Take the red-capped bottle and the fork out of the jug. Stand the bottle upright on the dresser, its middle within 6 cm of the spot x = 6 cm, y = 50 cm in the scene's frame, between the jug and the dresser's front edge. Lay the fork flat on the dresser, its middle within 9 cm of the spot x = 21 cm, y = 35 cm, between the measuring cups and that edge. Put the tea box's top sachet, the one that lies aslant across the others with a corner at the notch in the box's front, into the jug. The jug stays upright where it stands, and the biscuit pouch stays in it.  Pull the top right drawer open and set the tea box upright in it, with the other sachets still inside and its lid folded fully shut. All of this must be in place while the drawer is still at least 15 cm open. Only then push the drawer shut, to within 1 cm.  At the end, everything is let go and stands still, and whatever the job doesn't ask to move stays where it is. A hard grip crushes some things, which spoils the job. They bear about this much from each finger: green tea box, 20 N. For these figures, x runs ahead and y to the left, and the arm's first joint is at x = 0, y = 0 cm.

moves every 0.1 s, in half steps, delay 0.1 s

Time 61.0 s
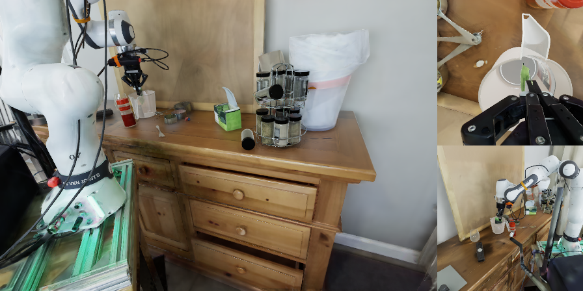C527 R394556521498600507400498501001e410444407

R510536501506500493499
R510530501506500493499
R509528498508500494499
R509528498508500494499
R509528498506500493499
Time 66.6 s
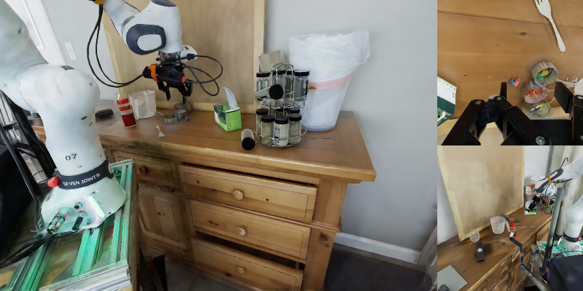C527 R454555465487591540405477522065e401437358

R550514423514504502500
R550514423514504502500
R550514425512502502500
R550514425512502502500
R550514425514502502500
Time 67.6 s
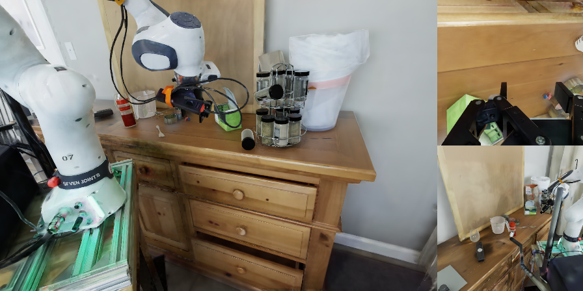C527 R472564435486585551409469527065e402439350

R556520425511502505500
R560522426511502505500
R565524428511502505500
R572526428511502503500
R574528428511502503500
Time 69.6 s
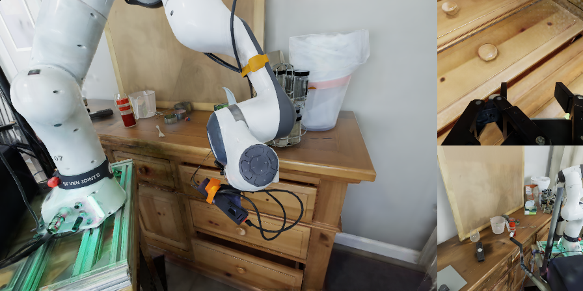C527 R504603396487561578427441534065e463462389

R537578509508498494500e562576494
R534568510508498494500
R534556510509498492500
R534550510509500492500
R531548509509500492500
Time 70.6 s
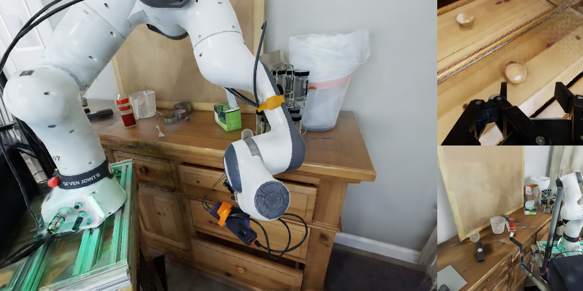C527 R508621397485561578427440533065e475478390

R524530511509502492500
R520524510509502492500
R520520510509500492500
R518514510509500492500
R520512510509500492500
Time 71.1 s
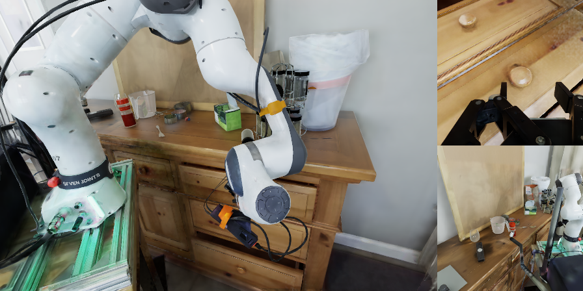C527 R509624397485561578427440533065e476481391

R518510510509502492500
R518510510509502492500
R513510506508502494500
R510508503505500497500
R506504502
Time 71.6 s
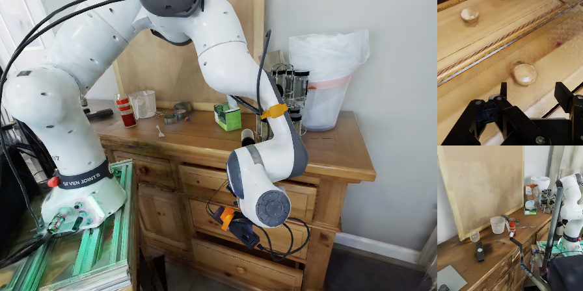C527 R511625398487559580426441532065e477482389

hold
R501498504
R499496504
R498498501
R498498501
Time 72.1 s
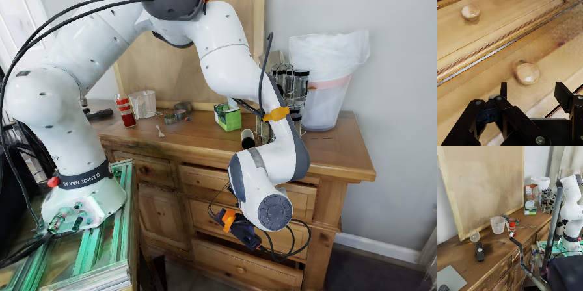C527 R511625398487558580425441531065e478483389

R498498501
R498498501
R498498501
R498498501
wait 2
R498498499
R499498498
R499498498
R499498498
R499498498
R493510515
R491522531
R487530542
R489530536
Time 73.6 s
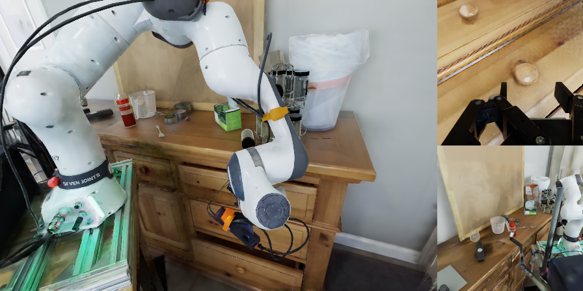C527 R511626400487558581425441531065e478483390

R491534531
R495534524
R496532520
R497530518
R497530516
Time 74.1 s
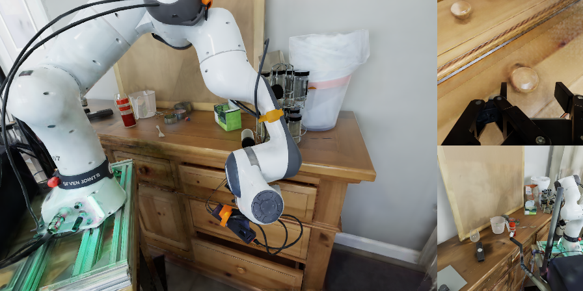C527 R509629406487558581426440531065e477485393

R499530516
R499530516
R499530516
R500526513
R502522507
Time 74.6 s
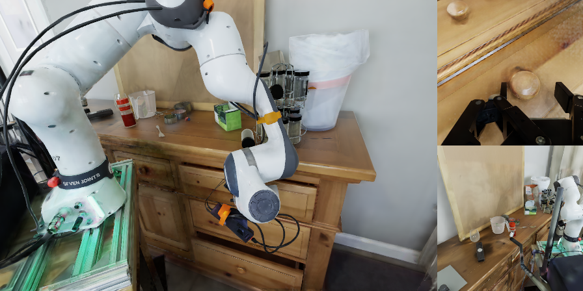C527 R508631409487558581426440531065e478486394

R503520503
R506518502
R506518502
R506518502
R504516501
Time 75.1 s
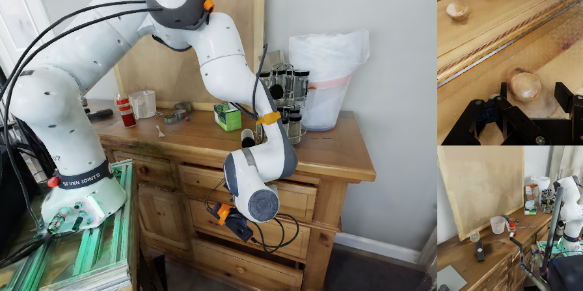C527 R508632409487558580426440531065e478486394

R504514501
R504510499
R504504499
R503500497
R503496497
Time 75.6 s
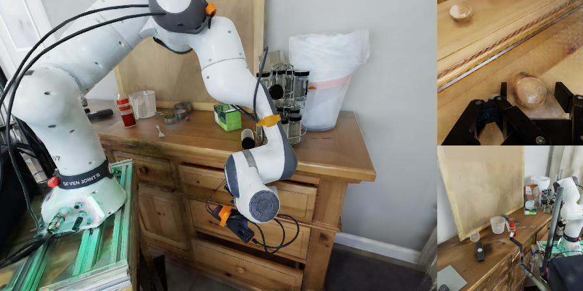C527 R508634410486559580425441531065e478488395

R502496499
R500496500
R499496502
R498496501
R498496501502500501460
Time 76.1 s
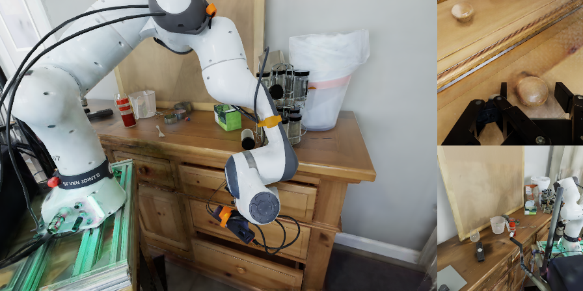C527 R509634409487559580425441531065e478488394

R498496501502500501460
R498496501502500501460
R498496501500500500460
R500496500500500500460
R500498500500500500460
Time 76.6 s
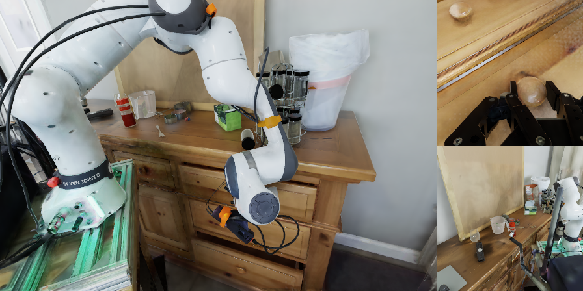C527 R508634410487558580425441531042e479488394

R500498500500500500460
R500498500500500500460
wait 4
R490498472
R479498446
R468498419
R458498396
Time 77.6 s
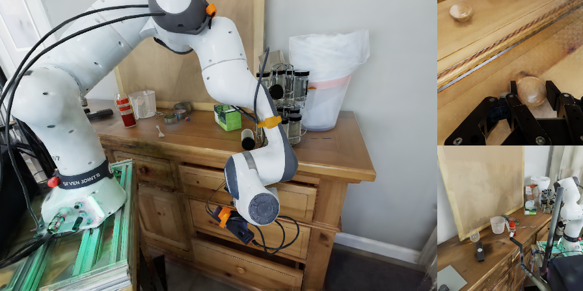C527 R508634408487558580425441531042e479488393

R452498381
R451498379
R454498382
R454498388
R457498391e512508447
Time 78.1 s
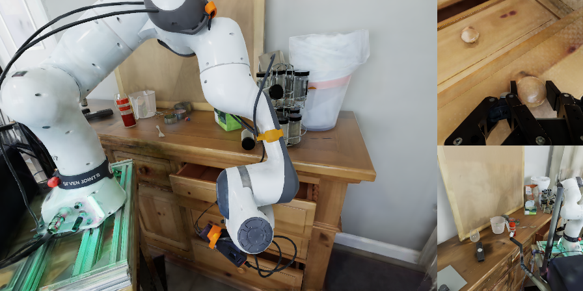C527 R501634391487558580425441531042e481489385

R457498393e510510445
R457498391
R457498391
R468498417
R471498422
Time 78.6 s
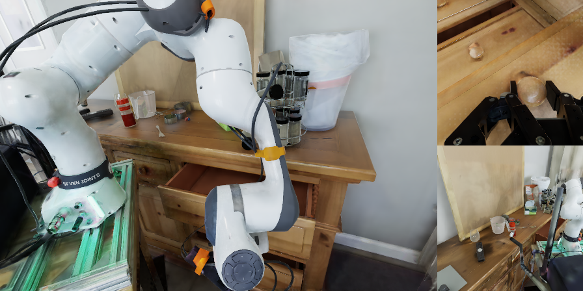C527 R494634376487558581425441531042e483490377

R473498429
R474498432
R479498444
R481498446
R483498451
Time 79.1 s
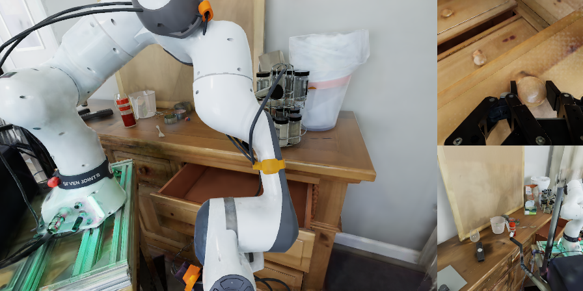C527 R490634365488558580425441532042e483491371

R483498453
R485498454
R484498456
R486498456
R485498458
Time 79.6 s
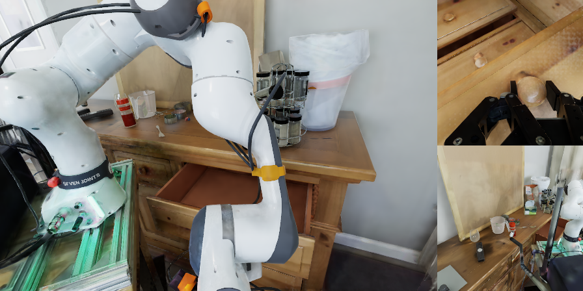C527 R488634361488558580425441532042e484492369

R485498458
R488498463e502508480
R491498468e501508484
R492498472
R494498477
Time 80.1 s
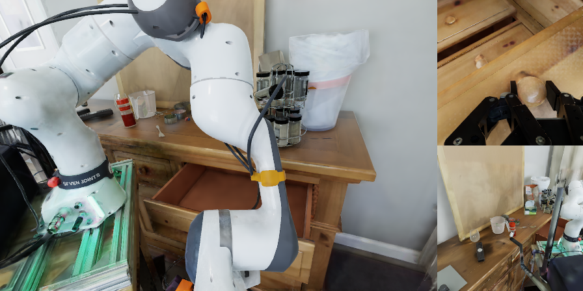C527 R487634358488558580425441532042e484493367

R496498480
R496498480
R495498482
R498498485
R500498492
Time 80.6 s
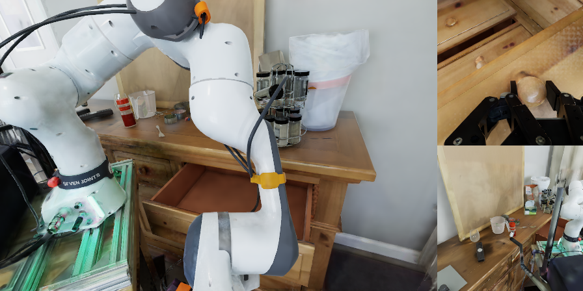C527 R486634356488558580425441531042e484493366

R503498497
R504498499
R504498501
R504498501
R504498501500500500523
R504498501500500500523
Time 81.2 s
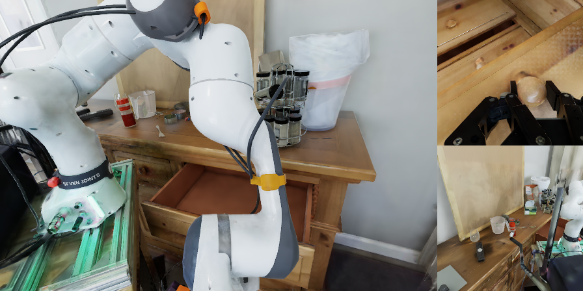C527 R486634355487558580425441531042e484493366

R504498501500500500523
R503498505502500501517
R497502511501500502508
R494504513
R493506510
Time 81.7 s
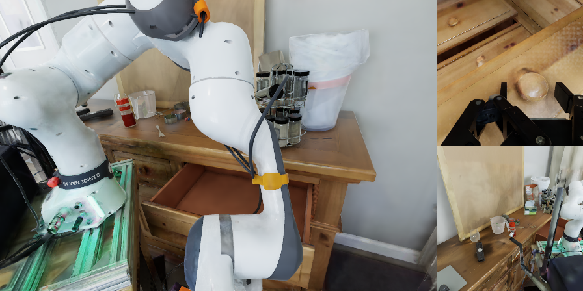C527 R487633354488558580425442531065e484493365

R495504511
R497504510
R500502506
hold
hold
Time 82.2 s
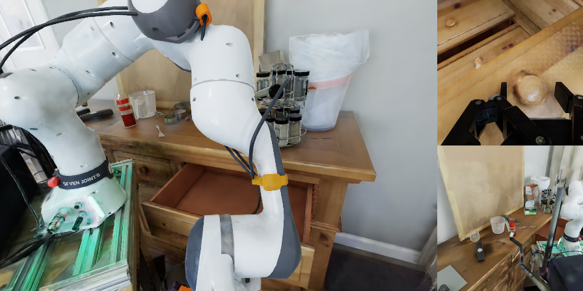C527 R486633355487558580425441530065e484494366

R503484476
R506468452
R513432443497498495500
R524398447497496491500
R536368486494490484460
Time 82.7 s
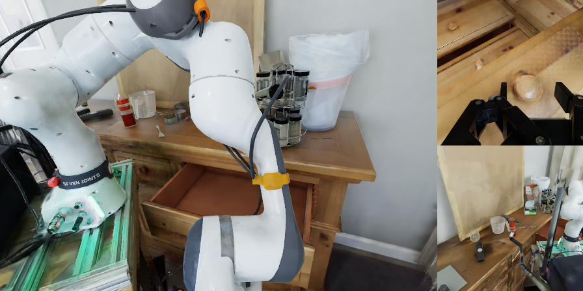C527 R486630350486559579425441531065e483491366

R540350527489486480460
R535342563488484478460e401322558
R529342584486482477460e376314559
R524344588484484476460
R521344584485486475466
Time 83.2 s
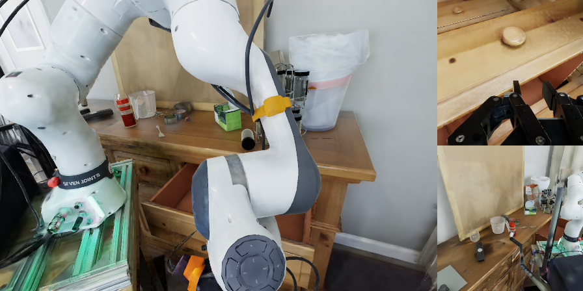C527 R494607354484566573417451525030e472471373

R518346585487486473475
R517350589488486471484
R513366589490488472493
R510382591493490475500
R505398589497490476500
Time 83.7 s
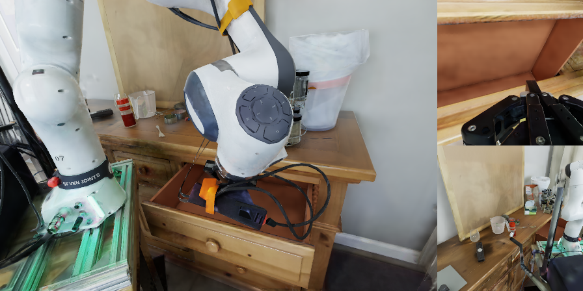C527 R499585366483576563409464519000e447447378

R504410583497490476500
R505418581497490474500
R507422581496488472500
R508426586495486469500
R508430586492486471500
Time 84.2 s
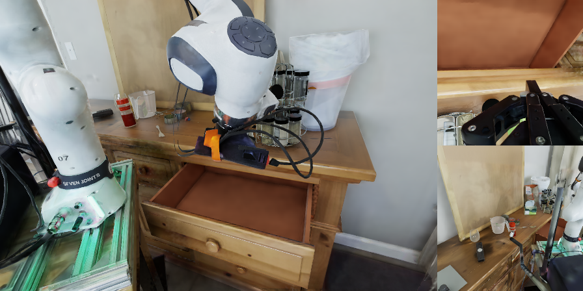C527 R501569382487582556403477511000e420438360

R506436585490484470500e409504450
R505442581490484472500
R502448576489486474500
R503454574487486473500
R503456574487486473500
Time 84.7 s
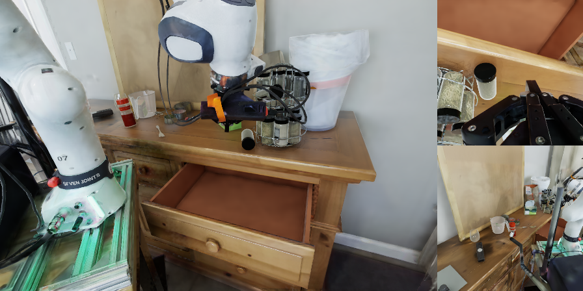C527 R502560398492587549400490501000e408438353

R503458574487484473500
R502458576487484475500
R504460578487484475500
R508462579487484475500
R511464583487484475500
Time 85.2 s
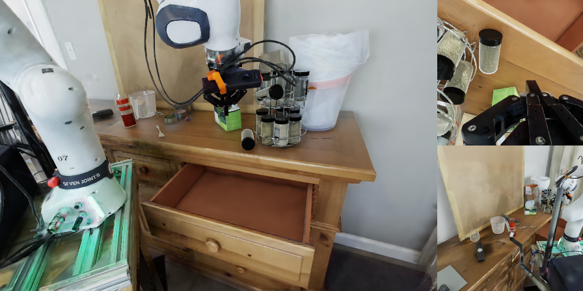C527 R503552415500592540401505489000e403438354

R517466582487484475500
R525466583487482475500
R535468584488484476500
R544472584488484478500
R552480584487486481500
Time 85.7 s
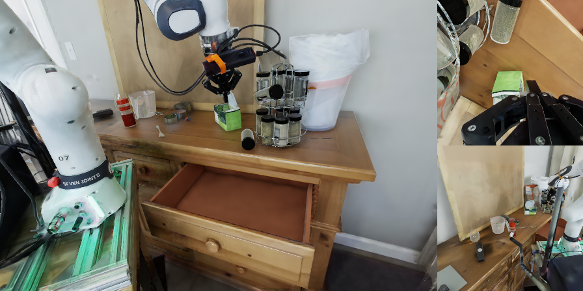C527 R503547429508594534404517478000e403437357

R558484584488490484500
R551490561491494489500
R552494557493494489500
R552496551495496490500
R552494551495496490500
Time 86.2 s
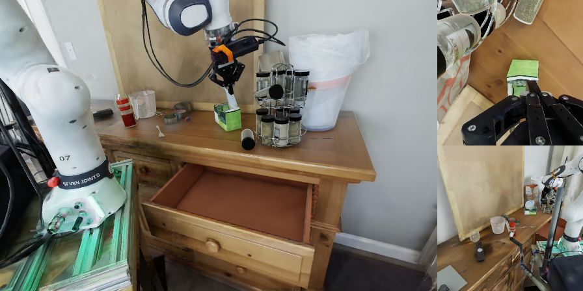C527 R509544443514595529408523469000e409436365

R542494540496498493500
R539496537496498493500
R536496532496498493500
R535496529496498493500
R533494529497498495500
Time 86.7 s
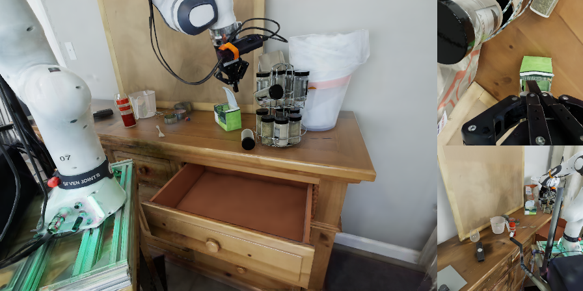C527 R514544449516595527409525467000e413436371

R532494526497498495500
R530494526497498495500
R528496525497498495500
R526496525497498495500
R523496520
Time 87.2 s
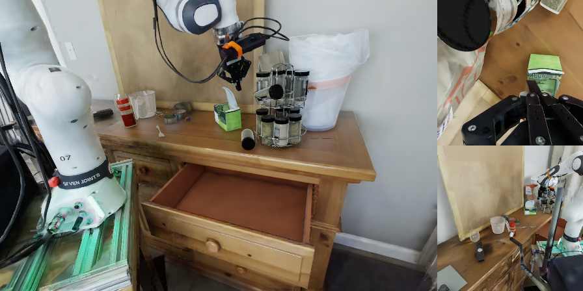C527 R516544453517595527410526465000e416436373

R521496515
R518496510
R517496507
R515494507
R513496506
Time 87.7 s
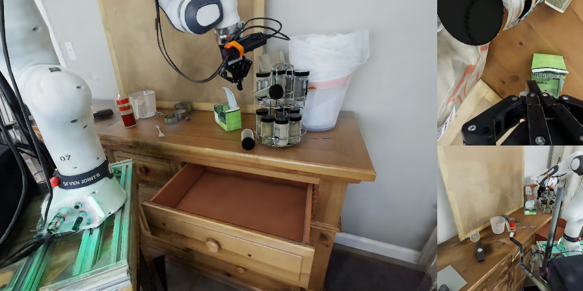C527 R517544454518595526410526465000e417437375

R509498505
R505500504
hold
hold
hold
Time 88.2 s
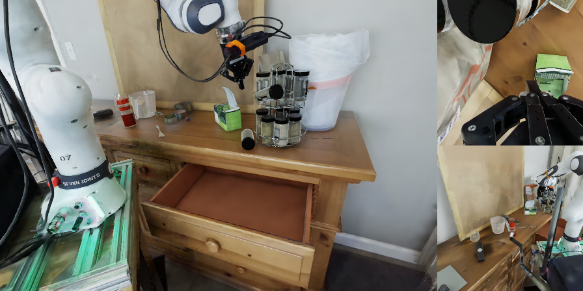C527 R519543455519595526411527465000e418437376

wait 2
R493508523
R488516547
R482526566
R483532576
R474536572
